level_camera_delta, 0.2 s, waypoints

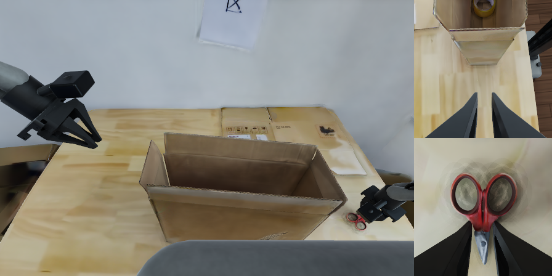R 524 652 275, -13 99 -7, -47 1 88, 22. L -214 289 265, 57 82 -5, -9 0 -100, 14. Base. Camera 671, 1 72 69, 100 -1 0

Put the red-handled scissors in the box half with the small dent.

R490440500501501498478 L500500500499500502501 B500500501
